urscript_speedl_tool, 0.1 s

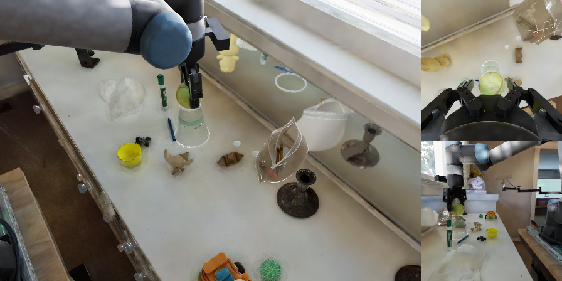R -49 488 601, 0 100 0, 28 0 -96, 85. Camera 629, 0 74 68, 100 0 0

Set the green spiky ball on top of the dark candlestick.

speedl(in_tool([0.004, -0.002, -0.063, 0.00, 0.00, 0.00]), a=5)
rq_move(0)
